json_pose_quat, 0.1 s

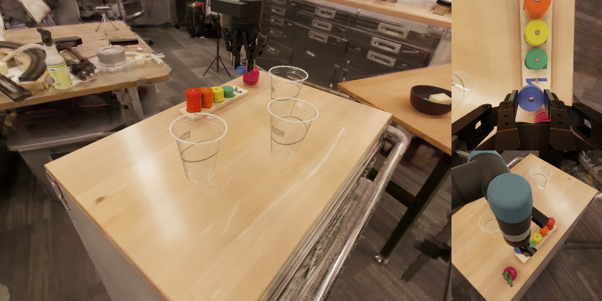R 765 -133 91, -1 1 -100, 100 -2 -1, 34. Camera 332 437 349, 51 -60 -61, -75 -66 4
{"arm": {"position": [0.765, -0.133, 0.091], "rotation": [0.006, -0.714, -0.700, 0.001], "gripper": 0.034}}

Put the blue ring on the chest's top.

{"arm": {"position": [0.718, -0.165, 0.143], "rotation": [0.002, -0.707, -0.707, 0.001], "gripper": 0.000}}
